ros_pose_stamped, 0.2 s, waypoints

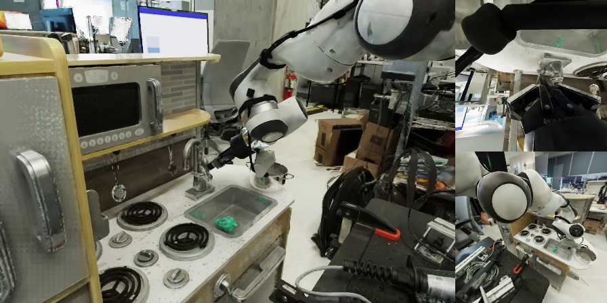R 814 -236 151, 73 19 -65, -27 96 -2, 0. Camera 235 408 533, 58 -73 -36, -77 -64 4
pose: {position: {x: 0.8140, y: -0.2358, z: 0.1513}, orientation: {x: -0.126, y: 0.901, z: 0.047, w: 0.413}}
gripper: {position: 0.0004}

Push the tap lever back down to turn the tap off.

pose: {position: {x: 0.8289, y: -0.2338, z: 0.1444}, orientation: {x: -0.124, y: 0.903, z: 0.044, w: 0.408}}
gripper: {position: 0.0003}
